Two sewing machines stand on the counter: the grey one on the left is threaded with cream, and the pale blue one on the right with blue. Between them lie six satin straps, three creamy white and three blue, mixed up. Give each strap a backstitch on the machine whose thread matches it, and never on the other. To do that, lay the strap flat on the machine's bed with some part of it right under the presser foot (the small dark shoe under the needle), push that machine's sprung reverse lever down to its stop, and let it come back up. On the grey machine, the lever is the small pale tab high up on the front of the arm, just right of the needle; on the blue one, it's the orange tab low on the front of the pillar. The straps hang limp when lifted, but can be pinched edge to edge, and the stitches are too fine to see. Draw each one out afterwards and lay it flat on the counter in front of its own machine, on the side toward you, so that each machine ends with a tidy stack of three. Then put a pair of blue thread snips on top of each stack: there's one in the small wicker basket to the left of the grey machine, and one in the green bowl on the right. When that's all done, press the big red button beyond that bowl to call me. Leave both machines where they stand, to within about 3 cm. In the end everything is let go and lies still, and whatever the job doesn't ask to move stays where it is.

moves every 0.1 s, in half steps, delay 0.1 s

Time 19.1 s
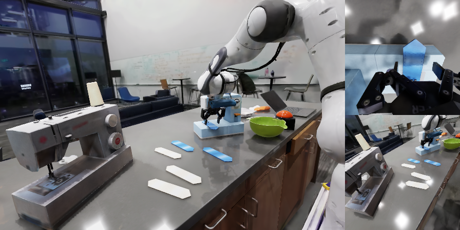C514 R555584495494598519402498480079e580472376

R507502519502506497500
R507496519502506497500
R506490518504506498500
R506486518504504498500
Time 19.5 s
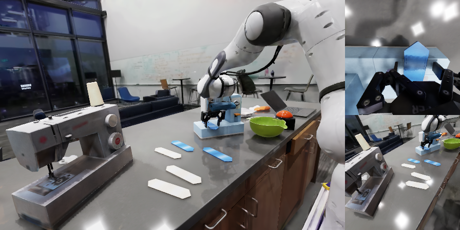C514 R555588495494598519402498480079e579473378

R507486516504504498500
R506486513
R506486513
R506486513
R507486511
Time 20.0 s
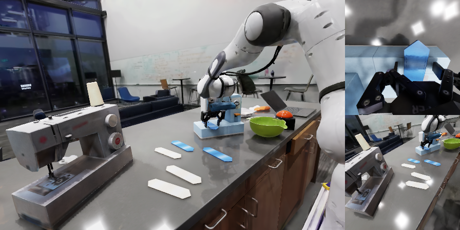C514 R555588496494598519402498481079e579474378

R506488509
R506492506
R503496502
hold
